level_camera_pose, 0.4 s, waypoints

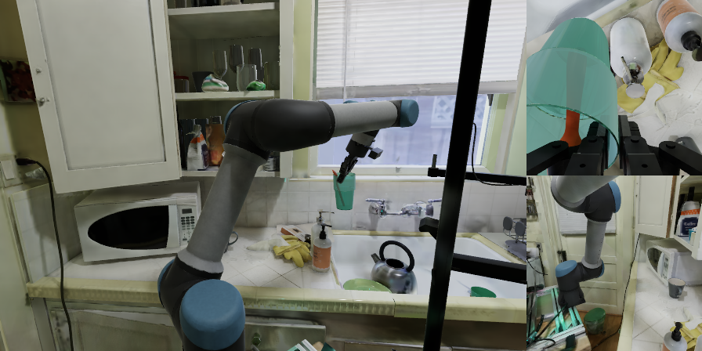R 300 237 1000, -34 91 23, -56 0 -83, 7. Camera 573, 0 22 98, 100 2 0
R575559500466591523444500417007

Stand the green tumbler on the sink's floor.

R595604521477590537416501445000
